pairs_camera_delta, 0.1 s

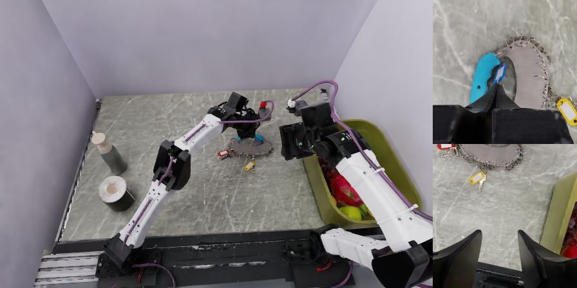R 234 18 769, -17 -7 98, 96 -23 15, 45. L 155 -39 1016, 77 22 60, 18 83 -53, 2. Camera 881, -2 -57 -82

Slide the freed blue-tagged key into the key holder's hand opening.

R: position x=+0 y=+0 z=+0 rotation rx=+0.1 ry=+0.0 rz=+0.0 grip=+1 | L: position x=-20 y=+20 z=+16 rotation rx=-3.0 ry=-2.2 rz=+3.6 grip=-2
